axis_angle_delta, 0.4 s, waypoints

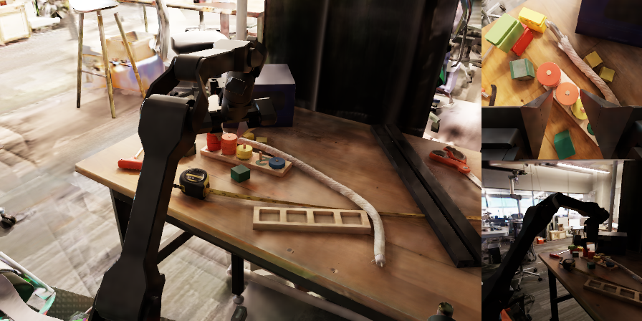R 510 111 59, 34 33 -88, 70 -71 0, 42. Camera -299 -334 519, 77 40 -50, 46 -89 0

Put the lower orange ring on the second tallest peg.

position: 0.0 0.0 4.0; rotation: -0.35 -0.65 0.67 0.5; gripper: 4.3
